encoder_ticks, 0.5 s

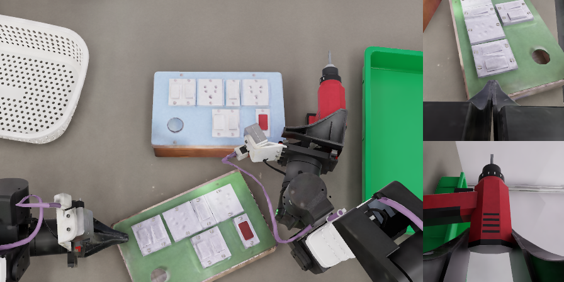R joints 34 111 29 85 48 -93, 390 -225 136, 97 -25 0, 1 2 100, 45. L joints -3 77 14 16 73 45, 200 139 62, 15 -96 -22, -99 -16 3, 0. Camera -4 0 962, 39 -1 -92, 1 -100 2
2437,3311,2374,3012,2600,986,45,2016,2924,2209,2225,2873,2560,0

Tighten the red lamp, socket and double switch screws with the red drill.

2435,3300,2373,2993,2592,980,80,2014,2932,2204,2205,2837,2557,0
